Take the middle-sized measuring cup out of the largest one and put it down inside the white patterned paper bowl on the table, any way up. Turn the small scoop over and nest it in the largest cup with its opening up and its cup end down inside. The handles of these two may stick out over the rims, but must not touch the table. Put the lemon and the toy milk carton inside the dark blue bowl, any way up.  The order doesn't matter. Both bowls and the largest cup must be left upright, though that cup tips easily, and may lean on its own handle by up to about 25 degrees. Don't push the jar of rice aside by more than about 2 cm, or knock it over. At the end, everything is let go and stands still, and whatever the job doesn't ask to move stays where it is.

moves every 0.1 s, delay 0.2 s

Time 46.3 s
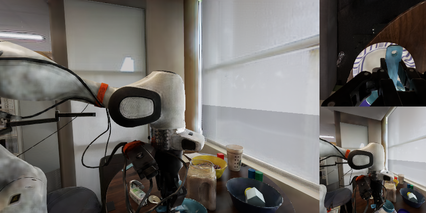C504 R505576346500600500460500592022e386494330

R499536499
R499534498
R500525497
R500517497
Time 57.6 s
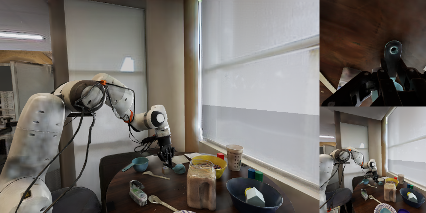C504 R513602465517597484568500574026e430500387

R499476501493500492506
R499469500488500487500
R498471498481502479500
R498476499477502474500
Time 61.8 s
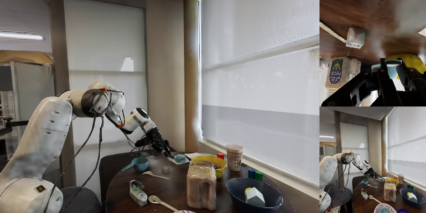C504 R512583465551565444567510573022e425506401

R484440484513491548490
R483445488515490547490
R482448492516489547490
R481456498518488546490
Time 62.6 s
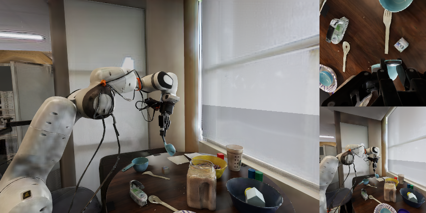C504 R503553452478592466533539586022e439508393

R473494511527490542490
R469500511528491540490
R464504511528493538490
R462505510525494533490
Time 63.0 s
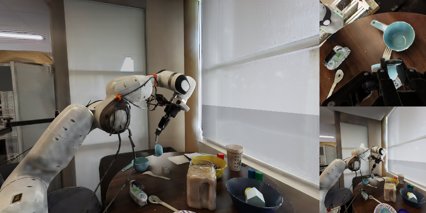C504 R495552454441579483511530595022e452518394

R460505508522495529490
R466502508517497521490
R472498507514499515490
R480492504510500508490
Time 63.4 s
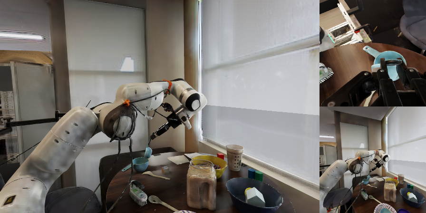C504 R488558457418556494500511599022e458521390

R485488502508501504490
R489485501506501501490
R490484501506501500490
R491484502506501499490
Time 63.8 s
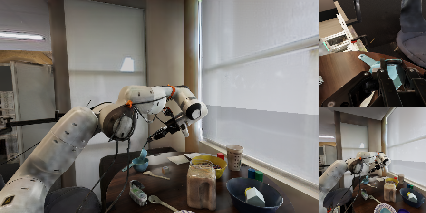C504 R484561458412548496498505600022e458521389

R492485502505501500490
R493487500504501500490
R494491499
R496497499
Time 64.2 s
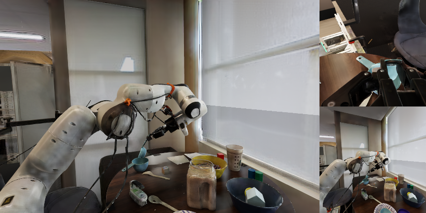C504 R483558458412548498498502600022e457519388

R498500499
R499502500
R500502501
R501501501
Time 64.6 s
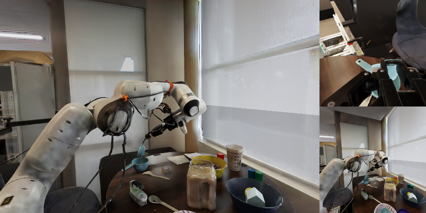C504 R481556458412548499499500600022e455516386

R502500501
R502500501
R502500501
R502500501
R502500501
R502500501
R502500501
R502500501
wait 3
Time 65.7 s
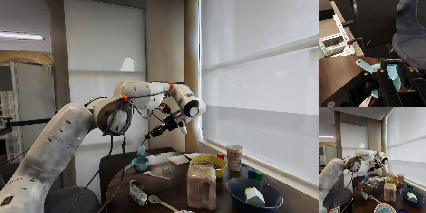C504 R481556458412548499499500600022e455516386

hold
hold
hold
hold
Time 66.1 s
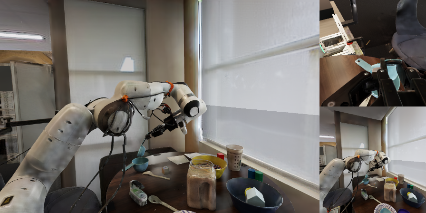C504 R482557458412548499499500600022e455516386

hold
R499499499
R500503499499500502490
R501507498499500505490
R503517498499500511490
R506525497499500516490
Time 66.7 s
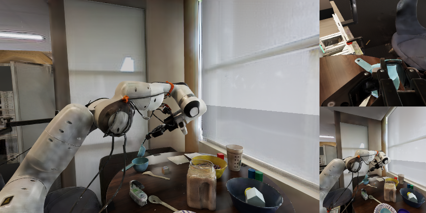C504 R482557458412548499499500600022e456517387

R508531497500500518490
R509533497500500519490
R508529498500500515490
R506524499500500510490
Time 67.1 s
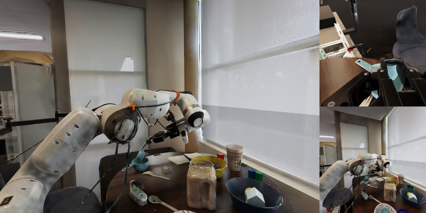C504 R483564458407536499499500600022e461523388

R503517500500500505490
R501513500
R500509500
R500508500
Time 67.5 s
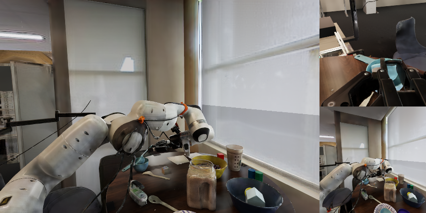C504 R485574457403525499499501600022e466532389

R500508500
R500508500
R500507500
R500506500
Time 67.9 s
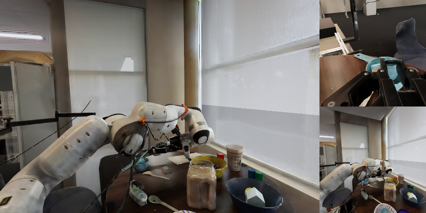C504 R484575457403524499499501600022e467533389

R500505500
R500505500
R500504500501499499538
R500503499500499499538
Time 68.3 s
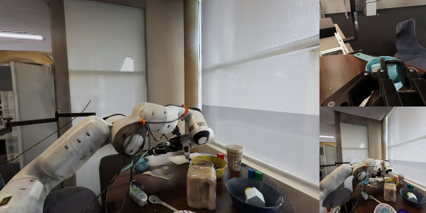C504 R484576457403524499499501600022e467533389

R499503499500499499538
R499502499500499499528
R499502500500500499519
R499501500499500499509
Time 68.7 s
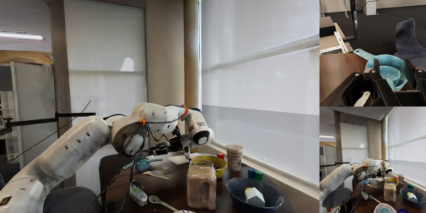C504 R485576457403524499499500600046e467533389

hold
hold
hold
hold
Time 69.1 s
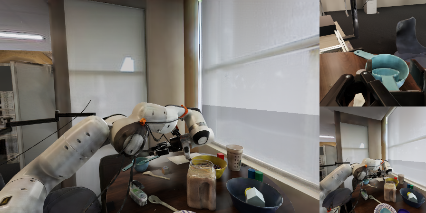C504 R485577457403525499499500600060e467533389

hold
R500491499500500497505
R500484499500500494505
R500468499500500486517
R500454499500500480513
R499449499500500478518
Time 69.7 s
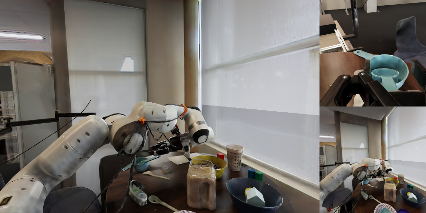C504 R485575458404527499498500600067e466531389

R498451499499501479509
R497464498499501485510
R498478498498502490500
R499493498498502495500
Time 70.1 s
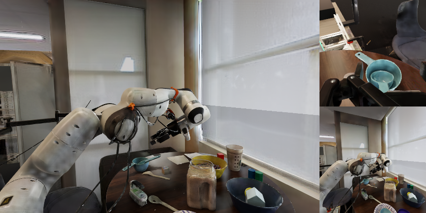C504 R485561458412547498497498600087e459522388

R500501498498502499500
R500504499
R500504499
R500502500
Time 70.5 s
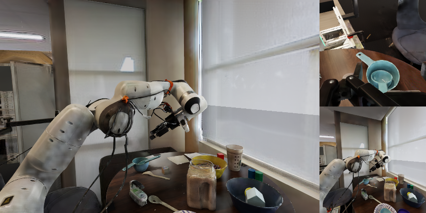C504 R485556458415553499498499600089e456517387

hold
hold
hold
hold
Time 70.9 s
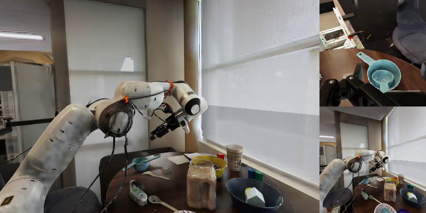C504 R485557457415552499498499600089e456517387

R499499501
R499499501
hold
hold
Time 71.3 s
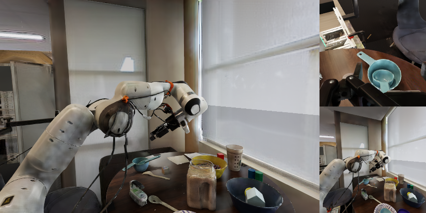C504 R485558457415553499498500600089e456517387

hold
R499498501
R499498501
hold
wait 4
